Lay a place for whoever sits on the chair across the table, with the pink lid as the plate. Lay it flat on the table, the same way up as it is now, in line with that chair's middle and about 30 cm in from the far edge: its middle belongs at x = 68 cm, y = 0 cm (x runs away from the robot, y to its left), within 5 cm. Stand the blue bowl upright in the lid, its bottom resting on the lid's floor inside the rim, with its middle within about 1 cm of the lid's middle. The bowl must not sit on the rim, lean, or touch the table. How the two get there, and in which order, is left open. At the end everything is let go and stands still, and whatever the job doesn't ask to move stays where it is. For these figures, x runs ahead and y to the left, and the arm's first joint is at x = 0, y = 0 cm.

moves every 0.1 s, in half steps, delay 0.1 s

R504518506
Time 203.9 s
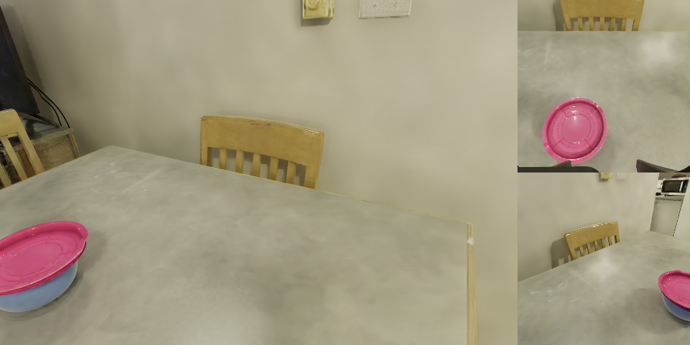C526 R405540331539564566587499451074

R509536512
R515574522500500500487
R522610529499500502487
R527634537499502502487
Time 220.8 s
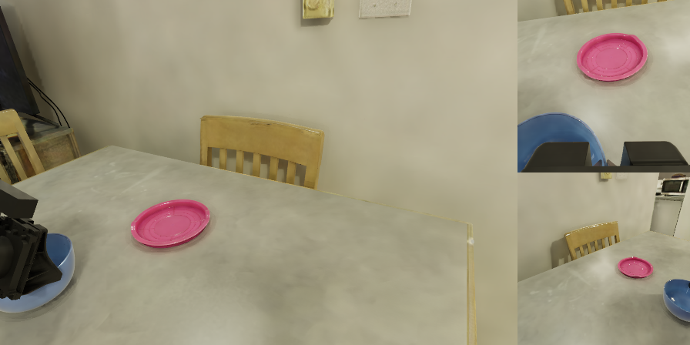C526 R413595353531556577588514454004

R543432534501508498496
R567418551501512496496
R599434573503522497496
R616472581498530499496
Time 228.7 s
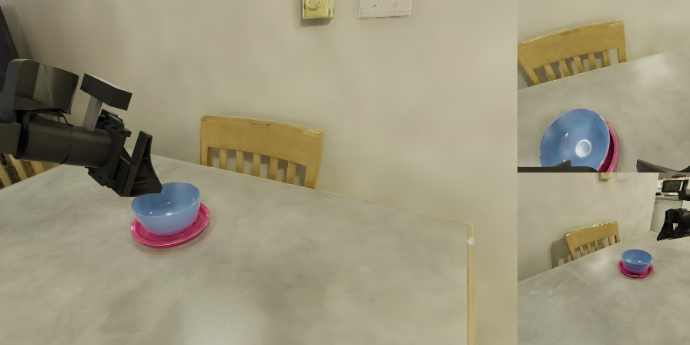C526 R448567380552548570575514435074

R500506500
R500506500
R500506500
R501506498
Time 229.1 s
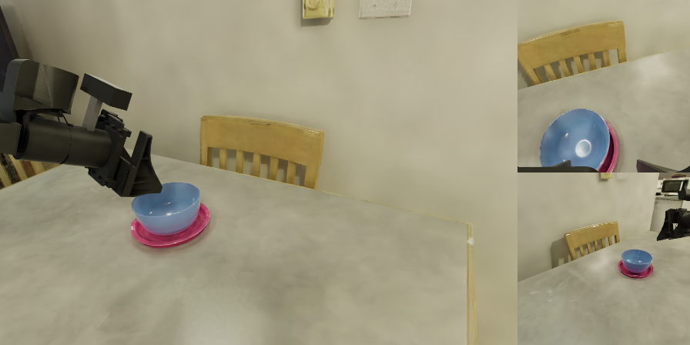C526 R448567380552548570575514435074

R501506498
R500506500
R500506500
R500506500
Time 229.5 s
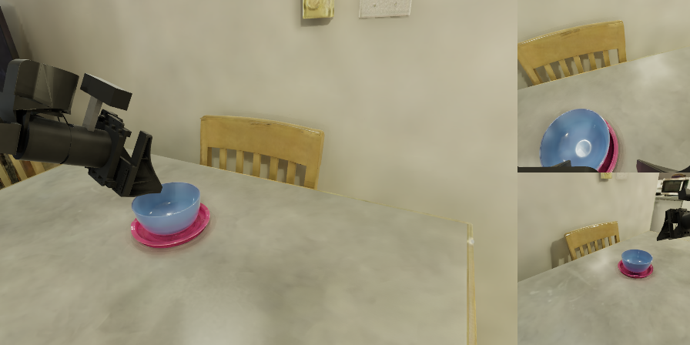C526 R448567380552548570575514435074

R501506498
R500506500
R500506500
R500504500
done
